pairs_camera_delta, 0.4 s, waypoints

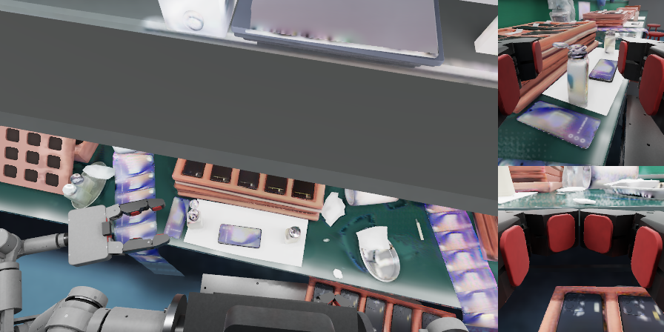R 309 454 1101, 19 -86 48, 98 19 -4, 1. L -293 187 1034, 96 -15 23, 22 91 -34, 106. Camera 1171, 2 -41 -91

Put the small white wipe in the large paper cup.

R: position x=+1 y=-3 z=+1 rotation rx=-0.2 ry=-0.2 rz=+0.0 grip=-1 | L: position x=-1 y=+2 z=+4 rotation rx=-0.6 ry=-0.1 rz=+0.0 grip=-1
